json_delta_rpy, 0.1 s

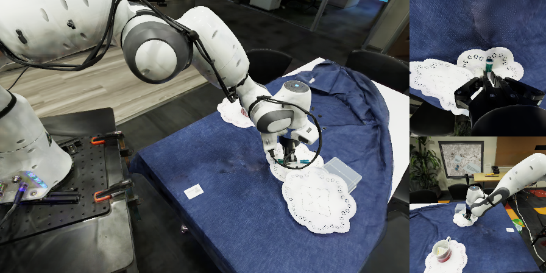R 796 -129 31, 24 -11 -96, 39 92 0, 17. Camera 249 -473 677, 31 62 -72, 93 -37 9

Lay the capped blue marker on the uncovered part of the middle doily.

{"arm": {"position": {"x": -0.2, "y": 0.2, "z": -3.0}, "grip": 0.00}}
